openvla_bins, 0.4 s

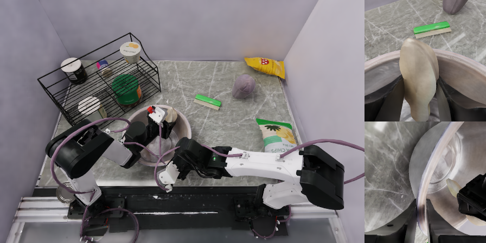R -23 135 803, -63 18 76, -53 -81 -24, 15. L -53 -9 877, 63 -62 47, 77 55 -31, 44. Camera 861, 2 -51 -86

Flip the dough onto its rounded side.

128 128 128 128 128 128 20 129 132 134 124 127 129 123
